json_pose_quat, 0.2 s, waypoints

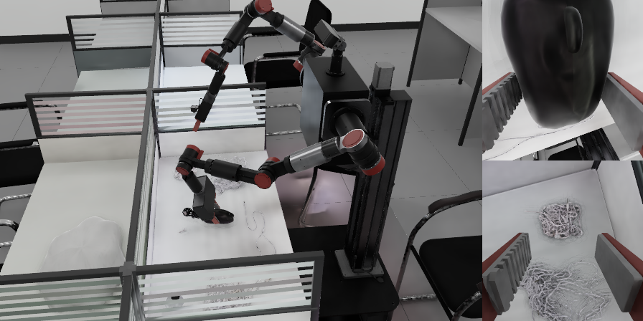R 495 -216 246, 40 -10 -91, -26 -97 -1, 46. L 443 134 53, -37 -21 -90, -13 -95 28, 56. Camera 500 1558 1275, -9 -82 -56, -99 11 0
{"right": {"position": [0.495, -0.216, 0.246], "rotation": [0.022, 0.969, -0.129, 0.207], "gripper": 0.046}, "left": {"position": [0.443, 0.134, 0.053], "rotation": [0.127, 0.971, -0.090, -0.179], "gripper": 0.056}}

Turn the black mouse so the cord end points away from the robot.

{"right": {"position": [0.496, -0.216, 0.246], "rotation": [0.022, 0.969, -0.130, 0.207]}, "left": {"position": [0.439, 0.136, 0.036], "rotation": [0.125, 0.970, -0.099, -0.181], "gripper": 0.016}}
